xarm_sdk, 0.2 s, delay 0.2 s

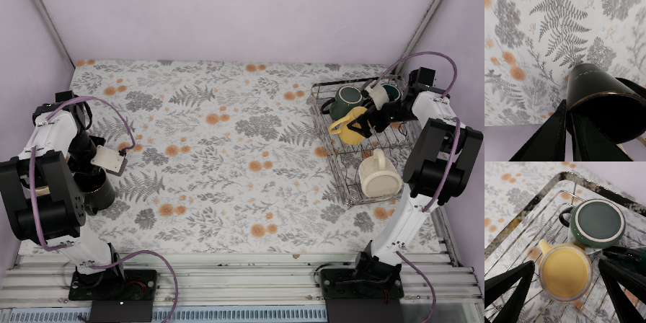R 452 -356 117, 45 45 -77, 70 -71 -1, 92. L 279 378 95, 4 0 -100, -99 17 -4, 7. Camera -187 37 939, 51 -5 -86, -1 -100 4
right.set_servo_cartesian([451.9, -355.7, 117.4, -179.2, -39.7, 44.2])
right.set_gripper_position(842)
left.set_servo_cartesian([279.3, 377.7, 94.7, -177.5, 0.6, -99.6])
left.set_gripper_position(64)

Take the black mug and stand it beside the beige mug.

right.set_servo_cartesian([452.5, -354.5, 111.7, -178.7, -39.5, 44.2])
right.set_gripper_position(850)
left.set_servo_cartesian([279.9, 376.9, 91.6, -177.8, 0.0, -99.5])
left.set_gripper_position(0)
